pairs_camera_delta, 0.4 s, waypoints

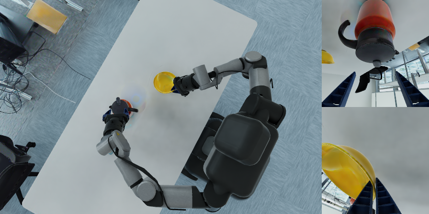R 72 -101 1358, -50 14 86, 57 79 20, 4. L -239 17 1227, -4 -49 87, -100 8 0, 76. Camera 1453, 0 -10 -99

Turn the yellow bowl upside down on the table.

R: position x=-19 y=+10 z=-33 rotation rx=-29.7 ry=-3.4 rz=+7.7 grip=-4 | L: rotation rx=+0.1 ry=+0.0 rz=+0.0 grip=-1
